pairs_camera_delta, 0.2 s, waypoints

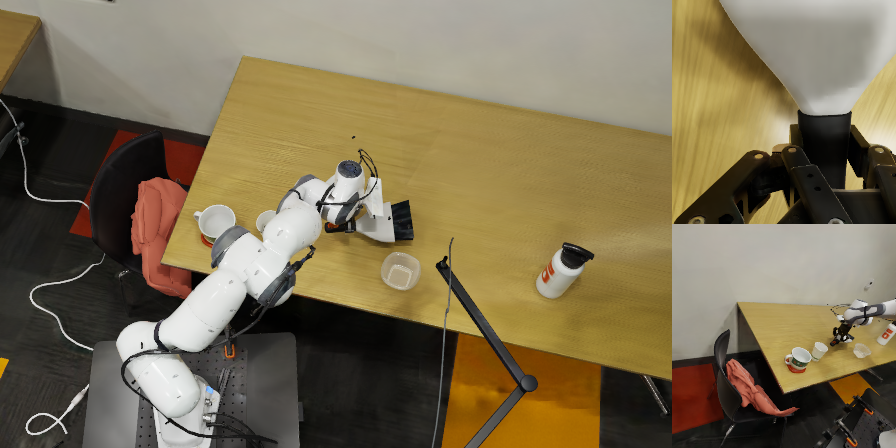R 42 5 2085, 2 46 89, 2 89 -46, 36. Camera 1928, 0 -45 -89

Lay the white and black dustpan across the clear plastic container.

position x=+0 y=-28 z=-66 rotation rx=+0.3 ry=-1.1 rz=+0.7 grip=-36
